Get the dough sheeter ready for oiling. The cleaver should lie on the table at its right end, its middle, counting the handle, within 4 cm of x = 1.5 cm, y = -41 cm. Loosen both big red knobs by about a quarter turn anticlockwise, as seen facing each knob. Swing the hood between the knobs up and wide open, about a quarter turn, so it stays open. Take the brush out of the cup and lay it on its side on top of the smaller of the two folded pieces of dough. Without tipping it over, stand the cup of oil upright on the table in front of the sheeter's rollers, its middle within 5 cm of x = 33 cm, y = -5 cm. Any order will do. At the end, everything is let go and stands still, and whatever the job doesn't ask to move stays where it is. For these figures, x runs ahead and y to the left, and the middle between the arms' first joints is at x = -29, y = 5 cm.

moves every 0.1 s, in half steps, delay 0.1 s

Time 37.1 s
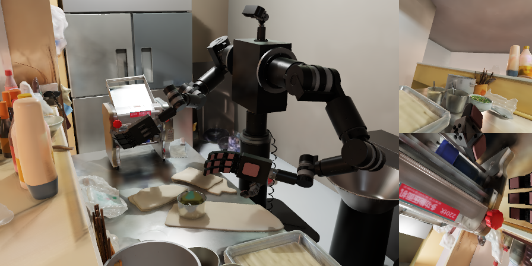C520 R413669710474591531404473498091e496637772 L542678580430565472561576523122e663639565

R492480482
R490480481
R493486484
R498494493
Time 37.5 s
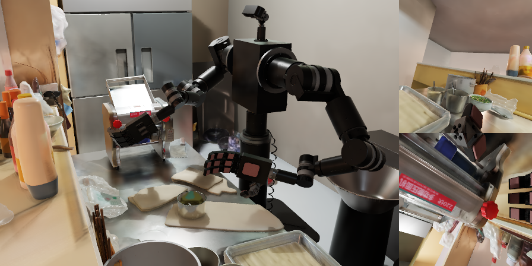C520 R411665705474591531404473498091e495633768 L542678580430565472561576523122e663639565

hold
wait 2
R502506501497502501500e504506501
R511518504494502504500e518524509
R522534509490500509500e537548521
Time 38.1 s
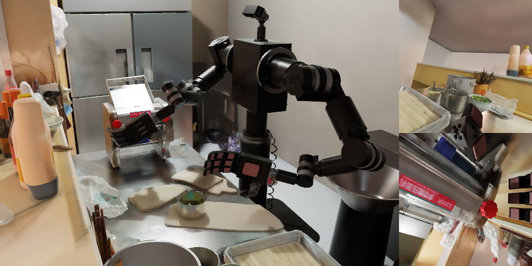C520 R411666705473591530404472499091e497634768 L542678580430565472561576523122e663639565

R533548515485502511500e554564532
R545554522480502512500e569572537
R554552527479502516500e583574547
R562546534479502516500e593570549
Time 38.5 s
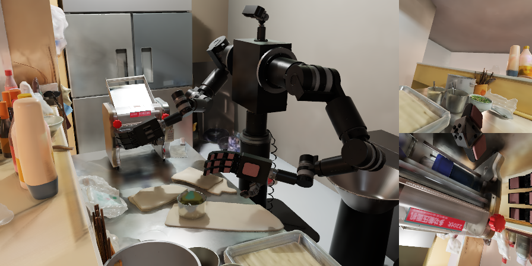C520 R419675709464592518407463505091e509647775 L542678580430565472561576523122e663639565

R565536538480502514500e598560551
R561528541483502511500e593548547
R554518538488500510500e582536542
R542512531489500506500e566524534
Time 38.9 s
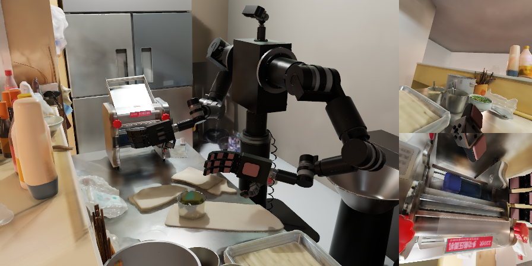C520 R431681716454589505412454512091e527658785 L542678580430565472561576523122e663639565

R524506520494500504500e540512520
R510504508e514504508
hold
hold
